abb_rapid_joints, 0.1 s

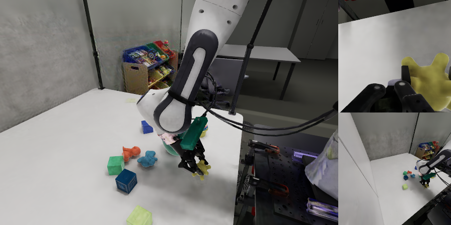R joints -1 41 5 -120 -8 122 23, 372 16 71, -62 -10 -78, 13 97 -22, 44. Camera 318 479 571, 33 -80 -50, -93 -38 0
MoveAbsJ [-1.3,40.8,5.2,-120.5,-8.0,122.4,22.7], vmax, fine, tool0;
g_MoveTo 44.2;

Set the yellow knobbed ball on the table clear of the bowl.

MoveAbsJ [-2.3,44.3,5.7,-116.9,-7.0,122.3,21.2], vmax, fine, tool0;
g_MoveTo 4.6;
